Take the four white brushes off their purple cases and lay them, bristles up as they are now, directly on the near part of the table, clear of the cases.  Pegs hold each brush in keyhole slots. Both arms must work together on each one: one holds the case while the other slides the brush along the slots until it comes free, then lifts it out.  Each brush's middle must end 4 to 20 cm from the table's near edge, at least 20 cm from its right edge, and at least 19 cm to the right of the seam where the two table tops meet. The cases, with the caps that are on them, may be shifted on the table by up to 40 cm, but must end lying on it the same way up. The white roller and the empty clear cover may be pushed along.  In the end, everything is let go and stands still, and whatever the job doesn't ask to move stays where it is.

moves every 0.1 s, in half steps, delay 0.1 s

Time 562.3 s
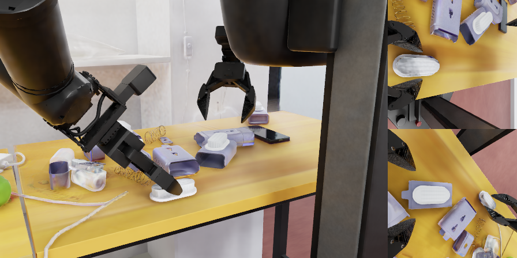C515 R517560479483585450405500532092e613500500 L490574418562571534549500413056e467473332

hold
hold
R498518496 L500494498
R495534490 L498486498
R497554482 L492458497
R495564476 L486434495
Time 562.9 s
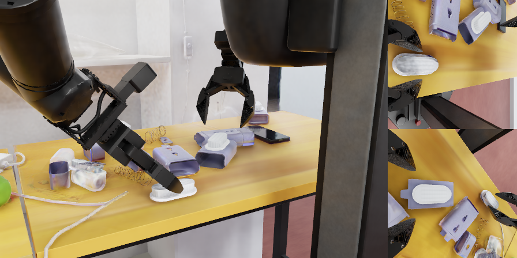C515 R517564479483585450405499532092e613501500 L490572417562571534548500413057e467471331

R497558478 L486434495
R497548482 L486446495
R499532488 L492470497
R499522490 L494488500
R500510494498500500461
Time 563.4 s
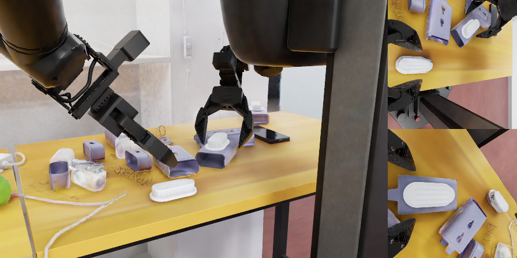C515 R516576475483585450405500532092e611504497 L488560416562571534549500413057e470464328

R500506496498500500461
R500504498500500498467
R500502498500500498480
R500502498500500500480
R500502498500500500480
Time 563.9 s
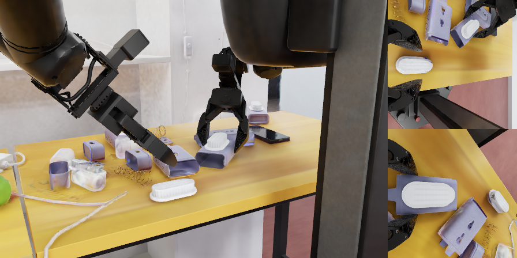C515 R516576474483585450405500532074e610504497 L488559416562571534549500413057e470464328

hold
R502498500500502500506 L503500510500502500508
R504494498 L507500520500504500508
R523486489500512500500 L526498559502510500506
R539478480500524500500 L540500592502514500500
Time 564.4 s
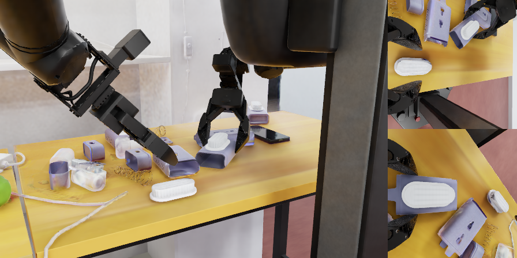C515 R517576474482585450406500534074e613503495 L489560419562571533548499412063e467466330

R568484468500540500500 L557496615504520500500
R586490461500550502500 L566496620502522500500
R598496466498554500500 L575494616504524500500
R595494474496554500500 L579492609504524498500
R592496494498556500500 L587494603502522498500
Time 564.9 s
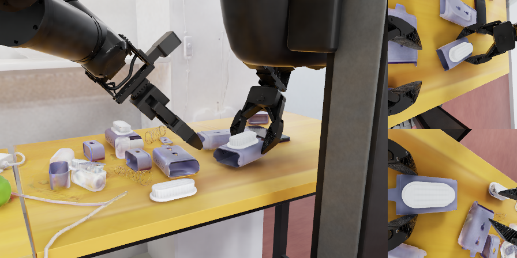C515 R535574469463585463428499570074e639495485 L503560446567571523533499406064e452485350

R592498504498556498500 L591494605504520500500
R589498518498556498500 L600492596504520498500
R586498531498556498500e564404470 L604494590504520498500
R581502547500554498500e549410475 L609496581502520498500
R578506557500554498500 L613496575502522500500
